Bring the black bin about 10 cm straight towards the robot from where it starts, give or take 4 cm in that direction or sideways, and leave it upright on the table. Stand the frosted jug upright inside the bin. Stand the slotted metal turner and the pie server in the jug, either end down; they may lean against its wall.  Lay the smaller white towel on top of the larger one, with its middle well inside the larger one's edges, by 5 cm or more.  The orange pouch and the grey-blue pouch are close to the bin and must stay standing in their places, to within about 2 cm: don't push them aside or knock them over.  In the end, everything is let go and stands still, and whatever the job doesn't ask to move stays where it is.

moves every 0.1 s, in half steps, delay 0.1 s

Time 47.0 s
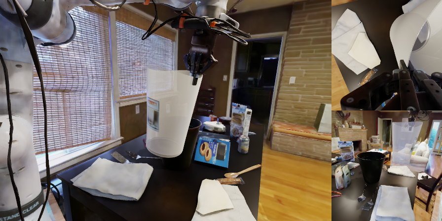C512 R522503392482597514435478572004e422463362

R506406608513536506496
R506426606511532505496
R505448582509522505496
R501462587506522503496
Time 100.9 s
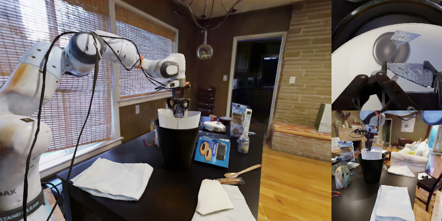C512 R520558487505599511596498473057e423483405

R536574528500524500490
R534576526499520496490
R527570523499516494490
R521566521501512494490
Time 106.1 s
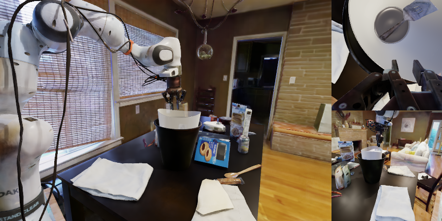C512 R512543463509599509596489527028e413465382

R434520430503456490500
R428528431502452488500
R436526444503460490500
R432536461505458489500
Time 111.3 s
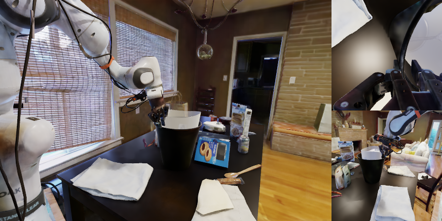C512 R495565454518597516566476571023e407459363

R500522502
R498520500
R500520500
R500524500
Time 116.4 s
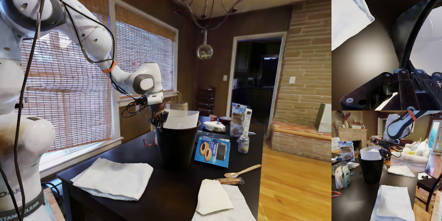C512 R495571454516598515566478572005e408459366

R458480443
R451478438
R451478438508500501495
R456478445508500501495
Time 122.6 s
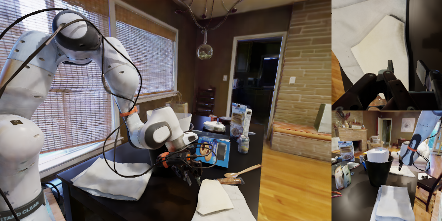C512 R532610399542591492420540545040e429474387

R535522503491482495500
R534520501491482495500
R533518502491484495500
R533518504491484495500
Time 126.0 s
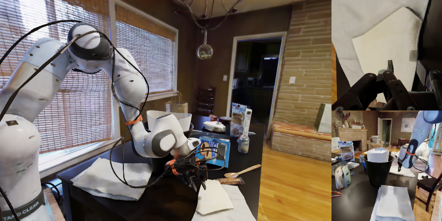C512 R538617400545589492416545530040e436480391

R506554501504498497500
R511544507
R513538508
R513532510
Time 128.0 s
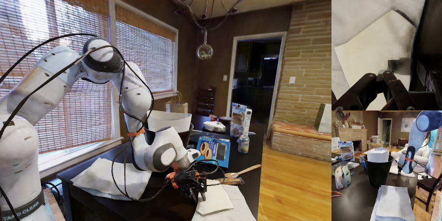C512 R539629399546589494416545530040e442489395

R498496502
R496496501
R496498501
R496498499
R496498499
R496498499
R496498499
R496498499
R496498499
R496498499
R496498499
R496498499
R496498499
R498496500
R498496500500500500460
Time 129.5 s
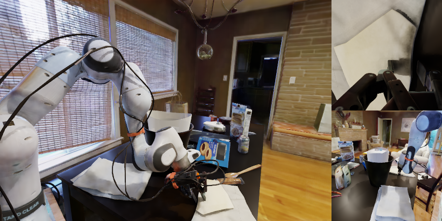C512 R539629399546589494416546529040e442489395

R498496500500500500460
R498496500500500500464
R498498500500500500475
R500498500500500500484
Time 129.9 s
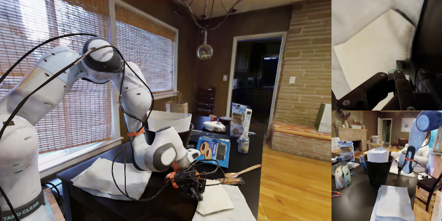C512 R539629399546589494416545530012e442489395

R500498500498500500492
R500500500498500500492
R500500500498500500492
hold
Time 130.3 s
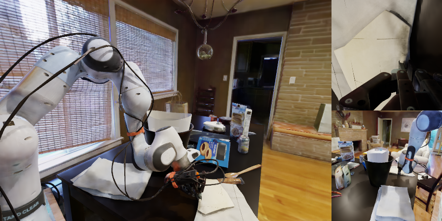C512 R539629400546589494416545530009e442489395

hold
hold
R501502496
R501502496
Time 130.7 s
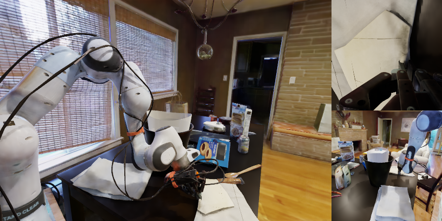C512 R539628400546589494416546529009e442489395

hold
hold
hold
hold
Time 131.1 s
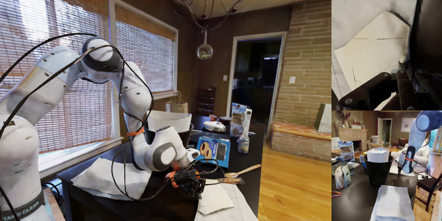C512 R538629399546589493416545529009e441488395

hold
R488458483501502510492
R473416465502502518492
R459374451505502526492
R448344440508500529492
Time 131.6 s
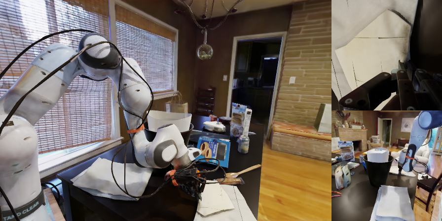C512 R537625397541591491414542531009e440484390

R454370456509496521492
R446368457509494521492
R436374460507494523492
R421372464507496525492
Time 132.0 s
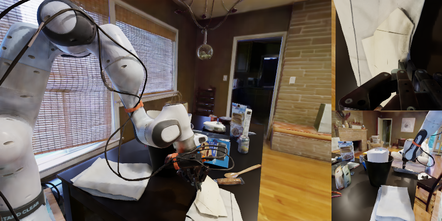C512 R533606388529595492411530533009e431469370

R415362467509498525492
R398362477509498521492
R385368485508498517492
R369382499510498513492
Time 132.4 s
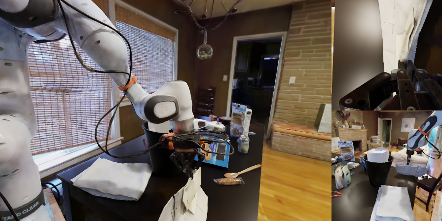C512 R521588381516598492408518534009e415461359

R360394510509498509492
R368416522508500503492
R379434528508500499492
R391448531507502495492
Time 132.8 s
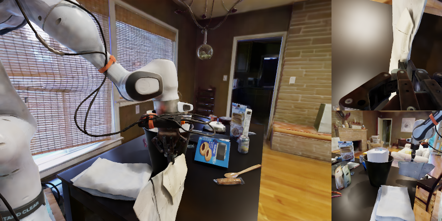C512 R503574381510599494407511535009e396457349

R419464527505502495492
R425464524503502494492
R425464524503502494492
R419460527503502494492
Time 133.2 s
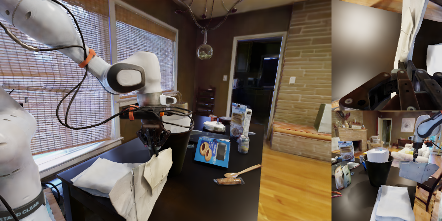C512 R490569384509599494407511536009e382458343

R433462525503502492492
R432464531503502492492
R429468540503502492492
R419470547503502492492
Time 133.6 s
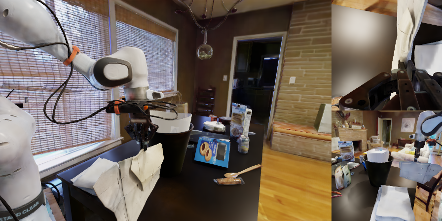C512 R479565387510599494408512536009e372461337

R435474543503502492492
R441482554505502491492
R444490566505502491492
R440498581505504493492
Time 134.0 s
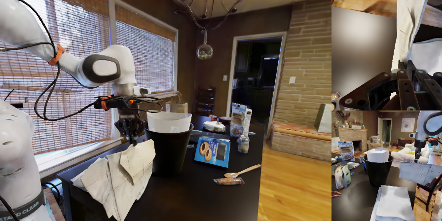C512 R469563392513599492408515537009e364464333

R453498571505502493492
R458504576503502494492
R462508582503502494492
R460514594505502493492
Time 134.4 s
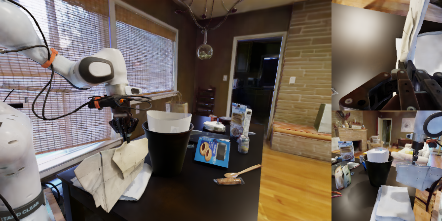C512 R461564400515598491409518538009e363465331

R471514585505502495492e510486533
R472518591505502495492e520482544
R474522596505502495492
R472524607505502493492
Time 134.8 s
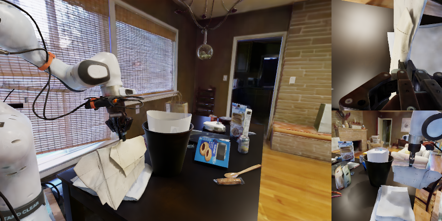C512 R455566409518598490410521538009e364464333

R476518596505502495492
R471522599
R465528601506502499492
R458534608
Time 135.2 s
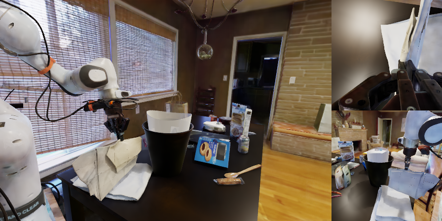C512 R450570418522597489411524539009e367462338

R464530596506502499492
R458538592
R453544589506502501492
R446550592506502503492
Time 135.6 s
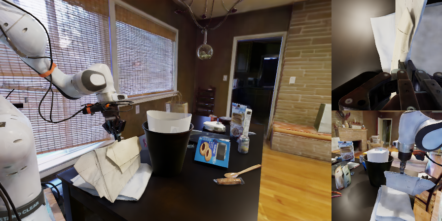C512 R444575427523596488412526540009e371460344

R454542581506500503492
R452548579506500503492
R450552579506502503492
R442560580506502501492
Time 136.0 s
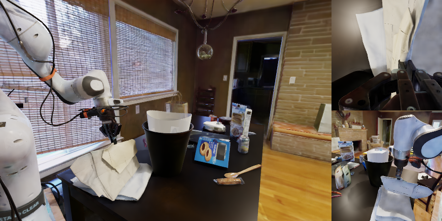C512 R437582434523597487413526542009e375459350

R453550573
R455556571
R455560569
R451570571504500501492
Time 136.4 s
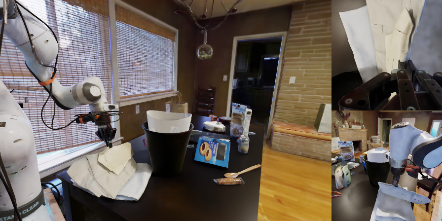C512 R429589440524596487414527543009e380458356

R456560564
R452566563504500501492
R450570563
R446576564504500501492
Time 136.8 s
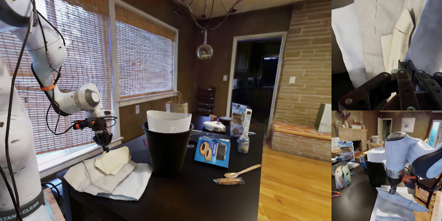C512 R424598444527595486415531543009e387458365

R448568561505500505492
R453566557505500507492
R462562551505500507492
R468556547505500505492
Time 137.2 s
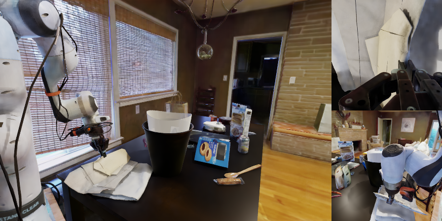C512 R419607447530594485416534542009e397460374

R469550542503500506492
R473542538503500506492
R476536535503500506492
R480530533
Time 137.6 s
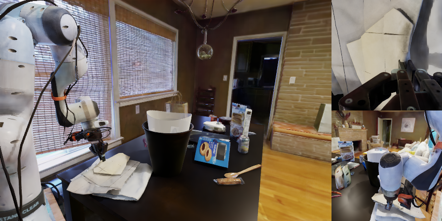C512 R417613449531594485416534542009e405463380

R480526531
R482524531503500504492
R482524529
R482520529
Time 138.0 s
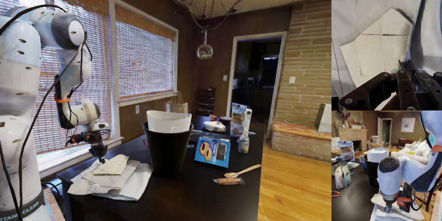C512 R416616450531594485416534542009e408464384

R484514528
R485510526
R487506526
R487504526
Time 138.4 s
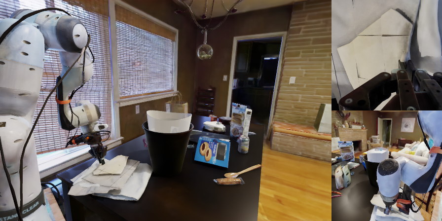C512 R415618450531594485416534542009e410466385

R487504526
R489504522
R492506515
R495504507
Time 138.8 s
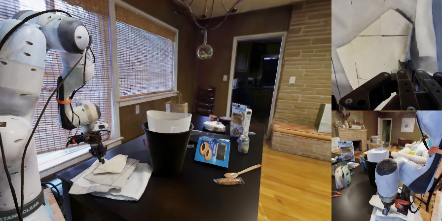C512 R414618453530594486415533542009e410466386

R498502502
hold
hold
hold
